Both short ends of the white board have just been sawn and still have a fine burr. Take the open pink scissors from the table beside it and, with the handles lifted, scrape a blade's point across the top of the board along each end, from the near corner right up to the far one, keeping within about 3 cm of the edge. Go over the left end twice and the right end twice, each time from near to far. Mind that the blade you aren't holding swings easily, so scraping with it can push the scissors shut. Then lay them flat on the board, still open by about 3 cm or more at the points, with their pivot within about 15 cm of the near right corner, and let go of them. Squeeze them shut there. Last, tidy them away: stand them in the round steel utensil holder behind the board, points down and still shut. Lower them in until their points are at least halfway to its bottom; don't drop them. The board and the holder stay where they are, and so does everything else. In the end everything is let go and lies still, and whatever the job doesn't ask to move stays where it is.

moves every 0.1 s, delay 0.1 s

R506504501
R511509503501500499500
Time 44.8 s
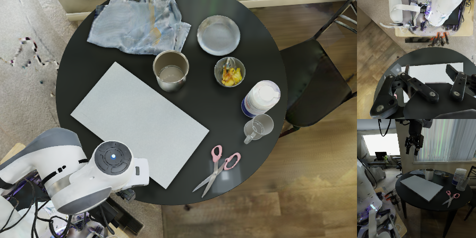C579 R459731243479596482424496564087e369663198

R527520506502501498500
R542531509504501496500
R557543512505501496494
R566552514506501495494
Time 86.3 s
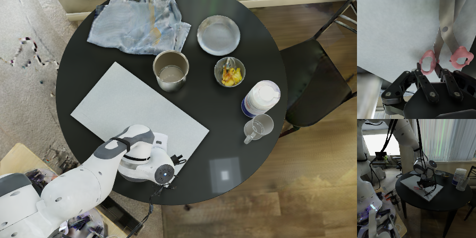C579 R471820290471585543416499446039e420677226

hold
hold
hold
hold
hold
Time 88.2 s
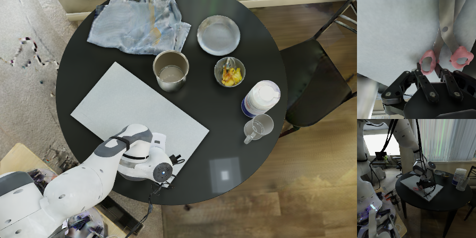C579 R469823290471586541416498445039e421678227

R505508502500500499523
R505508503500500499516
R504506503500500499507
R504504503
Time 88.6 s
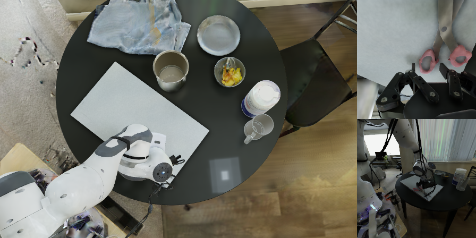C579 R470825289472587541416498445062e422679227

R503502503
R503500502
R502499501
hold
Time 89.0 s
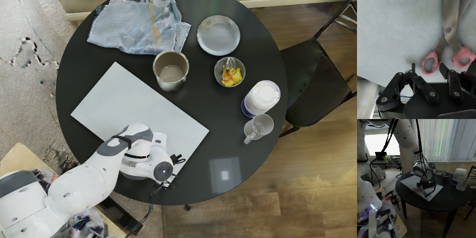C579 R470826290472587541416499445062e423679227

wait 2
R498497499
R498494499
R498487499
R498479498499499499500
R498473494494496496500
R496469490489494493500
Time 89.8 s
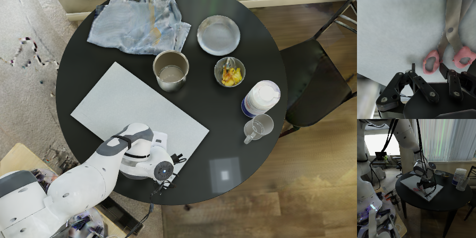C579 R472824290473587540417500444062e422679227

R492471484482491487511
R488474479477488483511
R486478474474486477516
R486481471473485473507
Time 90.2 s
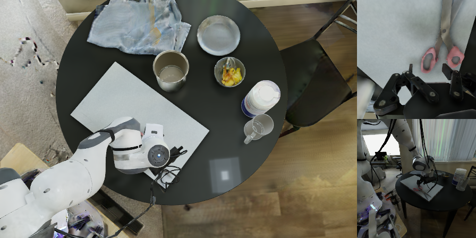C579 R473819287481596521425499434073e414674229

R487483471476486473512
R487484472480487475505
R489487477486491480506
R491489480491495485500
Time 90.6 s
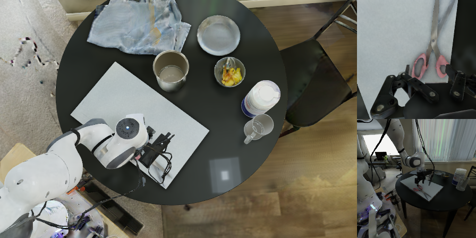C579 R472815281506600494438499422086e404670231

R493491486496498491500
R494493489499501495500
R495495492
R495495493
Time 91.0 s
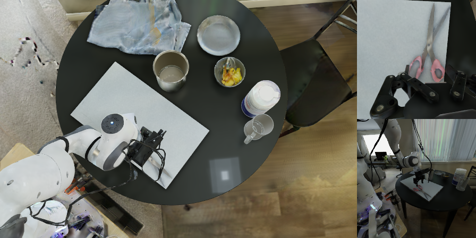C579 R471814278515598488441499419087e401669230

R495496494
R494496495
R494496495
R495496497
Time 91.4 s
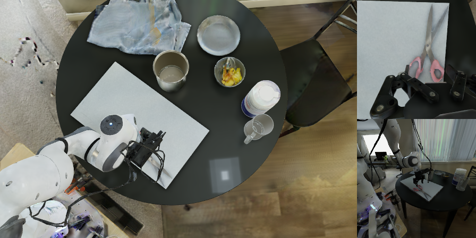C579 R470814278516598488440500420087e400668229

R498497498
hold
hold
R501502501
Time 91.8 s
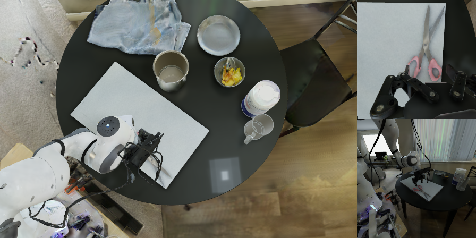C579 R469812277517598488440501420087e398667228

R501502501
R501502501
R501502501
R501502501
R501502501
R501502501
R501502501
R503504499497499498495
R506505497495499495495
R511511492490500488484
R516515488487500482488
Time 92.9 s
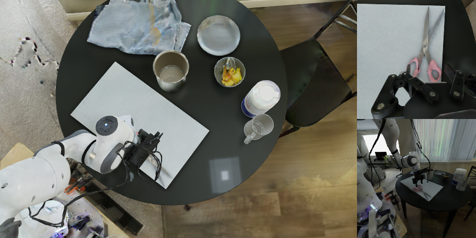C579 R470813276520597485441500420081e399668229

R518522488485501481482
R519526488485502481491
R517526493489502487491
R515525498493502491500
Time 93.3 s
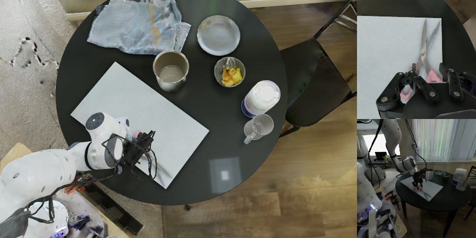C579 R472819271537589474442500419061e402670234

R513518500496502495500
R513511500497502496500
R510505499498501498500
R507505499
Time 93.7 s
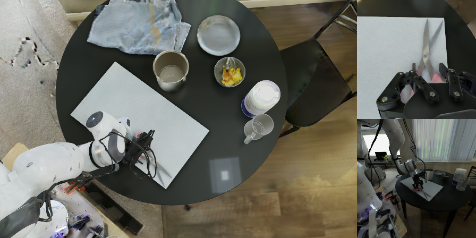C579 R474824271542586471441501419060e406674238

R505504499
R505502500
R506500501499501498460
R506499501499501498460
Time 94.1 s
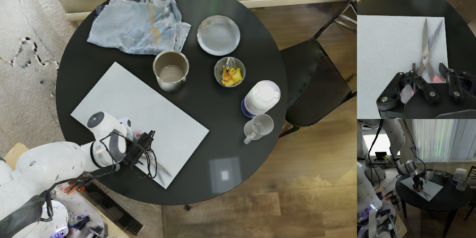C579 R475826271541586470441500419058e407674239

R505498501499501499460
R504499500498501499460
R502499499499501499463
R500500499499501500473
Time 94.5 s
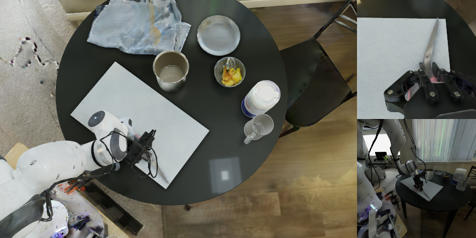C579 R476825271542585469441501420027e408675240

R499500499500500500473
R499500499500500500473
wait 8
R499496499
R499492499
R499481500
R500470501
R501453509503500503490
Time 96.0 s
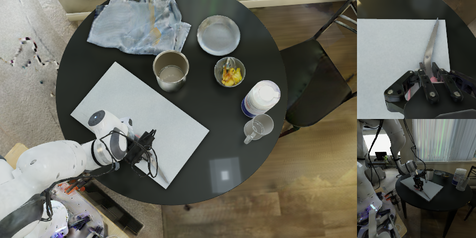C579 R476825271542585469440501420027e407674239

R502441518505500506490
R504431532510500510490
R508426543513500512490
R513424553517500514490
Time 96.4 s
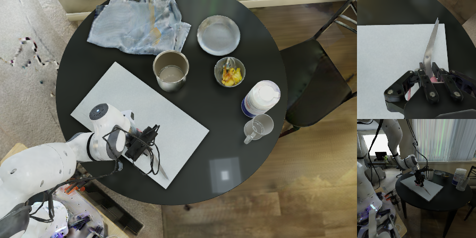C579 R477812278536589473437502422027e401670234

R515424559519500515490
R517426563520500516490
R517428566520501516490
R518430568521501516490
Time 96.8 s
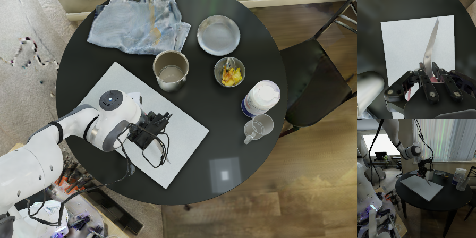C579 R481790294521597490434507425027e395667229

R519431569522501516490
R520432571523501515490
R522433572523502515490
R523437574523502515490
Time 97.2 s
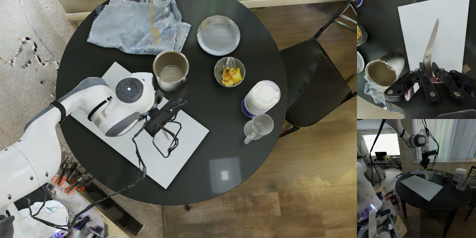C579 R485769313507599511429513431027e397667230

R524439576524503515490
R525450579525503516490
R526459581527504516490
R528475584528505516490
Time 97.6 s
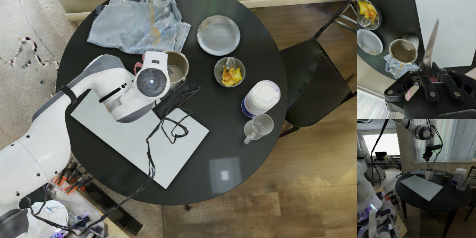C579 R489752333494594533422517440027e404671234

R529486586529505516490
R528493581528505514490
R529495576527506512490
R527494560522505508490
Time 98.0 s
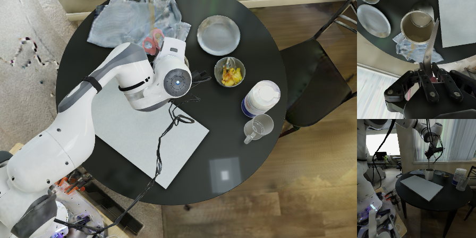C579 R494749355483581556415516450027e415679241

R523492545518504505490
R519489528513502502490
R515486517510501500490
R512486510507500499490
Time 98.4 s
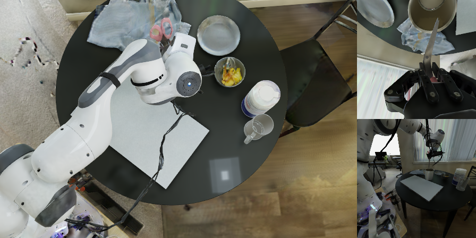C579 R498751367480572567411516457027e422687245

R510486507506500498490
R509488505506500498490
R508490505505499498490
R507493503504499499490
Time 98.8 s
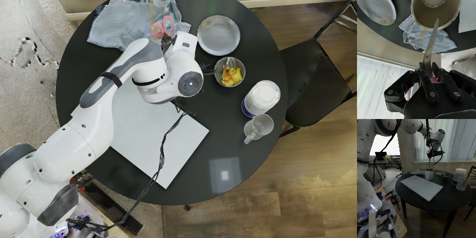C579 R499749369481570569411517457027e423687245

R506496502503500499490
R503499502
hold
hold
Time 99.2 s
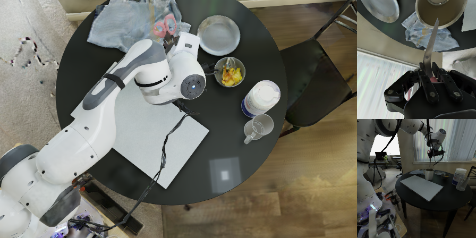C579 R501748369481568571411519458027e424688245

hold
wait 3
R499505499499500500490
R499511499498500499490
R499526498495500498490
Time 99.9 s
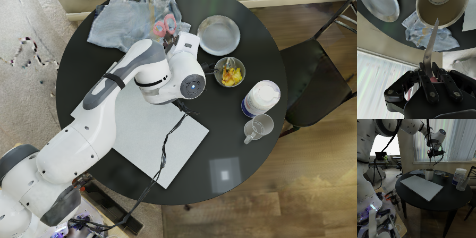C579 R501748370481568571411520458027e424688245

R499541498493500497490
R499558497489499495490
R499569495487499494490
R499575494486500493490
